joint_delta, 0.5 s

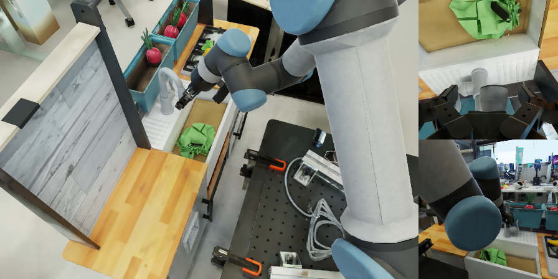R joints -222 -46 112 -178 -68 149, 619 -261 498, 50 4 -86, 10 99 10, 85. Camera 314 304 1227, 20 -51 -83, -93 -37 0

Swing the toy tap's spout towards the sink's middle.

R475507478524509475501
